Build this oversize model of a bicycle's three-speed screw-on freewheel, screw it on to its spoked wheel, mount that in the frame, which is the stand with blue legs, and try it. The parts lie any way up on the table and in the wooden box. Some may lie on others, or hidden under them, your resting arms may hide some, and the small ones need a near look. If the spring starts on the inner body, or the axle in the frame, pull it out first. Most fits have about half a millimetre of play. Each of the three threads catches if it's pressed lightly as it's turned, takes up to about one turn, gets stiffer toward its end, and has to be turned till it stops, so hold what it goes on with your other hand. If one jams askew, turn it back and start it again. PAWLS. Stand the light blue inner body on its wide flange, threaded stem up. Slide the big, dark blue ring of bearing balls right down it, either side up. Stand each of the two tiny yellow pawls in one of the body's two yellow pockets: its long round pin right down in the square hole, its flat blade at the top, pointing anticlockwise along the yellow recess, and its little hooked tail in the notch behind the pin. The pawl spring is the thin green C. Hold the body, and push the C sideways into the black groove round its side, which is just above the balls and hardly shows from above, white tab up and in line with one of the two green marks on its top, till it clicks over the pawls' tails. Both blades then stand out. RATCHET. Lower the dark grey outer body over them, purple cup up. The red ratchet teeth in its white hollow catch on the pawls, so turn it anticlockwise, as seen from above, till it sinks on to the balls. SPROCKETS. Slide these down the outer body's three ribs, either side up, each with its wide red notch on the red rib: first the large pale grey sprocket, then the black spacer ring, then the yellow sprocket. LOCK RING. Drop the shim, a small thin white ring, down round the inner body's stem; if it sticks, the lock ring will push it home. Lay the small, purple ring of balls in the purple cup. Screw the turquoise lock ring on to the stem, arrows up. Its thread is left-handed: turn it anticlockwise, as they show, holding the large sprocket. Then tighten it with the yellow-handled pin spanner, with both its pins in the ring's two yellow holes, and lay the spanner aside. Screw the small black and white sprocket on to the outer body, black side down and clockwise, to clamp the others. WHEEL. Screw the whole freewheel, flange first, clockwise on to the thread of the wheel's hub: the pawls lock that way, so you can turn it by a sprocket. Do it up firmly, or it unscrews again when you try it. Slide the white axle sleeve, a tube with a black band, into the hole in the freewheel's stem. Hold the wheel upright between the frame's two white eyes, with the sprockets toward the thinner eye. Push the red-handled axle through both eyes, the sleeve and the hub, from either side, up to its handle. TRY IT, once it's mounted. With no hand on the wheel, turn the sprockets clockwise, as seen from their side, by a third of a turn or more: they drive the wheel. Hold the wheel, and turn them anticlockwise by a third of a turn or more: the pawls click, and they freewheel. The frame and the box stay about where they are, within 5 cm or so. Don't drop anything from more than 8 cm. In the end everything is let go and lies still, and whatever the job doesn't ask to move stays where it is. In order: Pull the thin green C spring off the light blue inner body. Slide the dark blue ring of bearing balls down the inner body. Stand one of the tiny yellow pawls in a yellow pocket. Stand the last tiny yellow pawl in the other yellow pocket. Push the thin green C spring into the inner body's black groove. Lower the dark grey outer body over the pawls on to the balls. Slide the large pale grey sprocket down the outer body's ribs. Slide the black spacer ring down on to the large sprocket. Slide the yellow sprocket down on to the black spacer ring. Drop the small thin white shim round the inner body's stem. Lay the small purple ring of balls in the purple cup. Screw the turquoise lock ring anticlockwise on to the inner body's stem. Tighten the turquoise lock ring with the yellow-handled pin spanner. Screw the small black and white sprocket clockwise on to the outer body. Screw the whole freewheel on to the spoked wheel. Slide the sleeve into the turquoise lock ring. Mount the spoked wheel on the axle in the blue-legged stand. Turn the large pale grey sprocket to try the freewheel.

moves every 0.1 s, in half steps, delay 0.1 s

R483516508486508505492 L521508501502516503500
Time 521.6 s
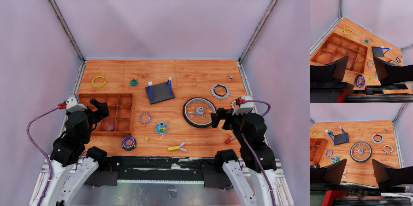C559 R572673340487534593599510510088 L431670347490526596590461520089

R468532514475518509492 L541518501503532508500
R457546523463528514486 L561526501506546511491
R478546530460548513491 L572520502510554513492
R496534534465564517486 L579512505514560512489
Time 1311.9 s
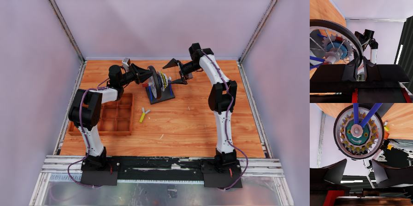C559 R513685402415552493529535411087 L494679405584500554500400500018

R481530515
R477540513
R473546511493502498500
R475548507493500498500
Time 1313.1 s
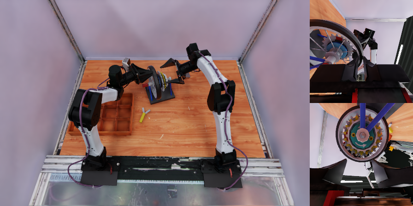C559 R509686404414551495527538412082 L494679405584500554500400500018

R486548501491500495460
R486548501491500495460
R486546501491500495460
R490540503492500496470
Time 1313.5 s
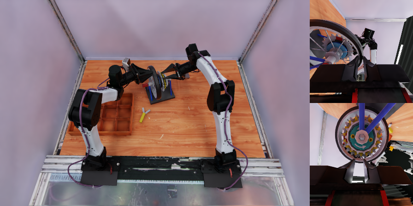C559 R508688404414551494528537411018 L494679405584500554500400500018

R495530504496500495492
R495530504496500495500
R494530502498500494500
R494530502498500494500
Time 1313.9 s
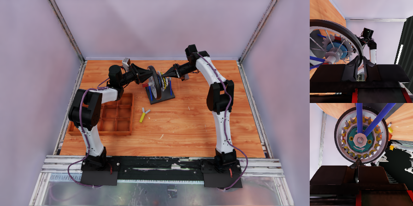C559 R508688404414550494527536411000 L494679405584500554500400500018

R494530502498500494500
R494530502498500494500
R494530502498500494500
R494530502497500492500
R494530502497500492500
R494530502497500492500
R494530502498500494500
R494530502498500494500
R494530502498500494500
R494530502497500492540
R494530502497500492540
R494530502498500494540
R494524499498500494540
R496522498498500494540
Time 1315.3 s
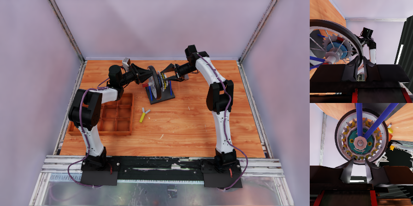C559 R508690405414550494527535410047 L494679405584500554500400500018

R496520495496498495529
R498508494498498497507
R497502492
R496498495
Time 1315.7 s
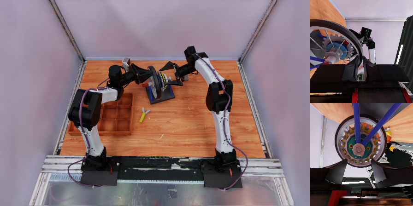C559 R508693405415552493527533410082 L494679405584500554500400500018

R496494495
R496492495
R504484495
R512476496
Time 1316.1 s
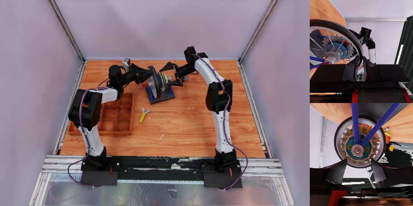C559 R508693404416553493528533410082 L494679405584500554500400500018

R516470495
R523464497
R534460504
R542458508
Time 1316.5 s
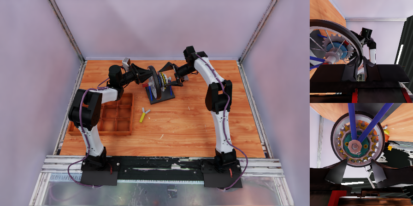C559 R507692402416554490531532410082 L494679405584500554500400500018

R540464512502506503500
R535474513501506504500
R534480514501508504500
R532480518504508505500
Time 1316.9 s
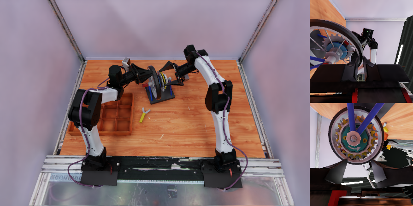C559 R508689401417554489533532411082 L494679405584500554500400500018

R533480520504508505500
R533480520504508505500
R529480518504508505500
R517480509504504505500
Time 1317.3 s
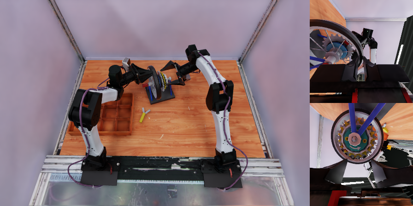C559 R511689402416554491530532410082 L494679405584500554500400500018

R503480500
R495480496
R491482495
R492482493
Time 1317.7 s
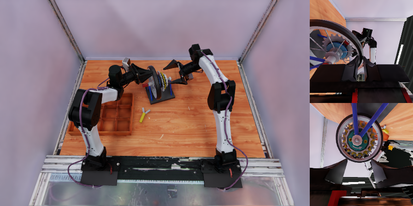C559 R513689404416554493528532409082 L494679405584500554500400500018

R494484495
R494484495
R495486496
R495488496
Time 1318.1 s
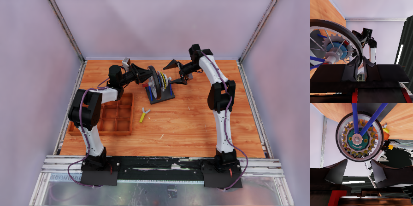C559 R513688404415553493528532409083 L494679405584500554500400500018

R496488498
R499492498
hold
hold
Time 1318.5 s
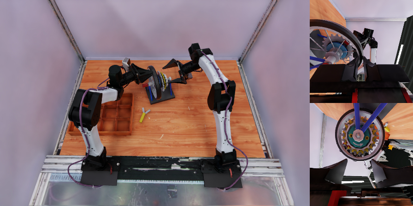C559 R512687404415552493528534410083 L494679405584500554500400500018

R501504502
R501504502
R501504502
R500504500
R500504500
R490512500496500498500
R482518499493502498500
R482520499493502498500
R478526501493502498500
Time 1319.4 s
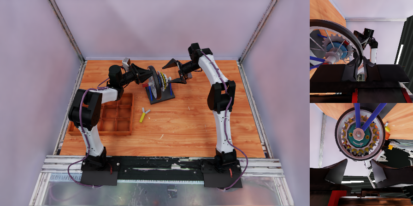C559 R511686403415552493529534411083 L494679405584500554500400500018

R482530503493502498500
R485532504495502496500
R485534504495502496500
R485538504492502496500
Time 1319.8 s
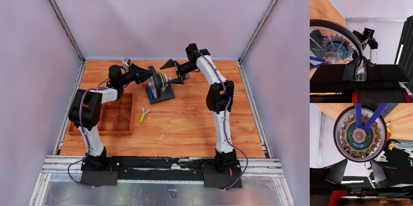C559 R509687403415552492529534411083 L494679405584500554500400500018

R484540505492504496500
R486538505494504495500
R491538505494504495500
R495530506495504496500
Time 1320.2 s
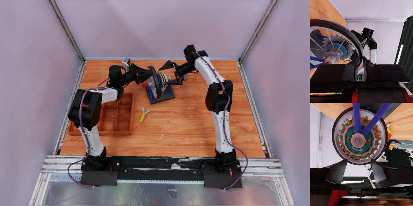C559 R507689403415552492529533410083 L494679405584500554500400500018

R498526507495504496460
R499524506495504496460
R500524503495502496460
R501524504496502495460
